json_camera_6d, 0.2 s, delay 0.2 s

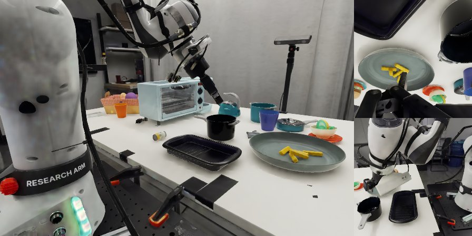R 147 -59 678, 58 80 15, 10 -25 96, 88. Camera 286, -4 -97 -26
{"arm": {"position": [0.147, -0.059, 0.678], "rotation": [-0.807, 0.545, 0.226, 0.100, -0.252, 0.963], "gripper": 0.088}}

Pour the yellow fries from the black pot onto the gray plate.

{"arm": {"position": [0.140, -0.055, 0.673], "rotation": [-0.819, 0.533, 0.214, 0.083, -0.258, 0.963], "gripper": 0.088}}
